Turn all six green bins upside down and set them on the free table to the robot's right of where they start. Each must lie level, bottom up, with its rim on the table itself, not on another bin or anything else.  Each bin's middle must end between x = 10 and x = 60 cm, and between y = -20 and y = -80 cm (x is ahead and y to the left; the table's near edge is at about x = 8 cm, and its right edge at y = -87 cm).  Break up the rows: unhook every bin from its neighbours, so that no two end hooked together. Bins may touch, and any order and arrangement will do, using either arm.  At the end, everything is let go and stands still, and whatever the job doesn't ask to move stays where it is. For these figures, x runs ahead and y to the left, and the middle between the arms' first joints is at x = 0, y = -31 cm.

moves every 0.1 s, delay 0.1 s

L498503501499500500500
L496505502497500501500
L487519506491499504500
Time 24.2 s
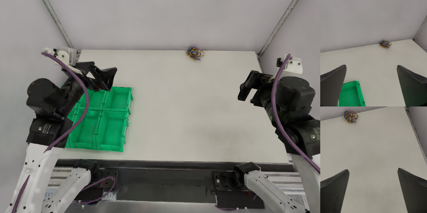C561 R580629341512534593598509484088 L454614352540491591590484459088

L477533510484498506500
L466549515476497509500
L461558516470498511500
L459560515468500513500
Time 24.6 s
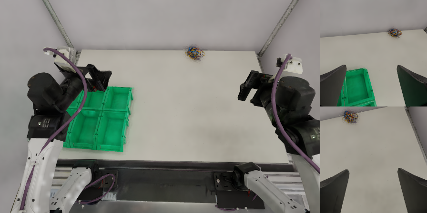C561 R580629341512534593598509484088 L445626357533510594593482469088

L459559513467501513500
L459560511467502514500
L458559509467501514500
L455558510468501515500
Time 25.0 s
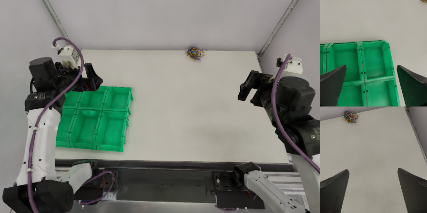C561 R580629341512534593598509484088 L430649364526549583596482481088

L452558511468500515500
L448558512467499516500
L446557513467498516500
L450551512470498516500
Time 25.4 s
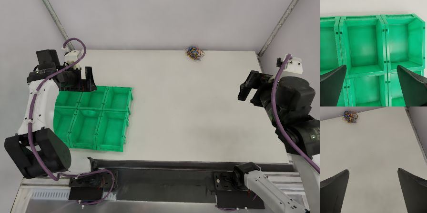C561 R580629341512534593598509484088 L416671370518578560598487488088

L453546509473498515500
L465540503481499512500
L474536501488499509500
L483536498494499506500
